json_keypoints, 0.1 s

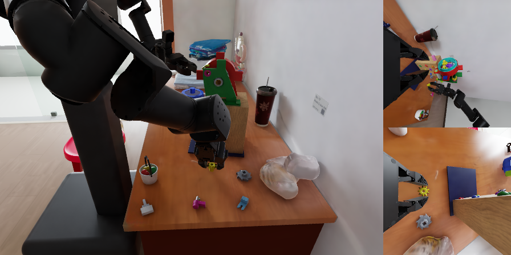R 398 -173 38, 12 48 -87, 97 -24 0, 34. L 346 197 258, 64 -75 -17, -77 -63 -8, 30. Camera 307 -780 552, 3 86 -51, 100 -4 -1
{"right": {"points": [383.4, -230.3, 142.6, 371.5, -166.4, 38.2, 423.7, -179.5, 38.1]}, "left": {"points": [269.3, 287.2, 278.7, 326.6, 181.3, 256.2, 364.7, 212.6, 260.2]}}

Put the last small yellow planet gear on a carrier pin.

{"right": {"points": [378.6, -226.3, 183.8, 372.9, -158.5, 82.2, 418.4, -169.9, 82.9]}, "left": {"points": [250.9, 257.9, 276.3, 319.6, 156.9, 262.9, 355.5, 193.5, 276.1]}}
